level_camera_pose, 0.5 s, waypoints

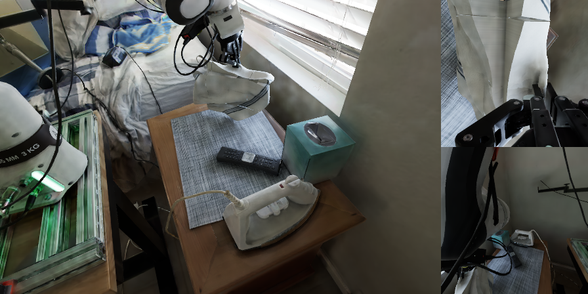R 2 378 706, 14 95 28, 46 -31 83, 9. Camera 545, -10 73 67, 99 13 0
R501594426514595528546469583009

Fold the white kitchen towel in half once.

R499589425523588542542452577000
